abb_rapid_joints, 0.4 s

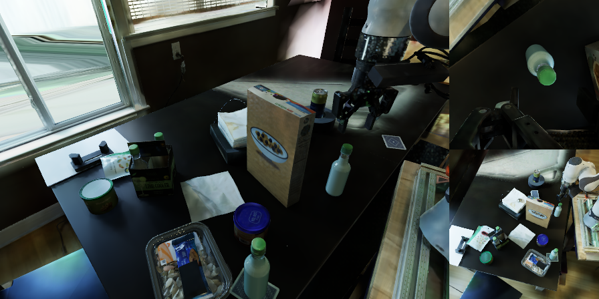R joints 3 -39 -34 -176 -31 136 45, 257 -99 216, 0 1 -100, 70 71 1, 67. Camera 193 510 545, 50 -64 -59, -80 -60 -4
MoveAbsJ [3.0,-39.3,-33.7,-175.5,-30.8,136.4,45.2], vmax, fine, tool0;
g_MoveTo 67.0;

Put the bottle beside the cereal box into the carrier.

MoveAbsJ [12.2,-34.6,-45.7,-175.7,-41.8,141.7,53.0], vmax, fine, tool0;
g_MoveTo 52.4;
